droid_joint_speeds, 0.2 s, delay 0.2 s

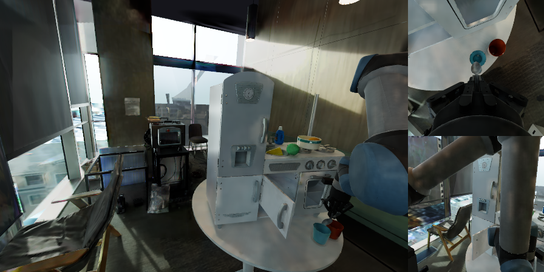R joints -241 -32 118 -181 -87 -26, 373 -368 220, 8 -5 -100, -57 -82 -1, 8. Camera 49 492 754, 88 -41 -23, -41 -91 3

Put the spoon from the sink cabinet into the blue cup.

[-0.01, -0.01, 0.00, 0.01, 0.01, 0.00, 1.00]
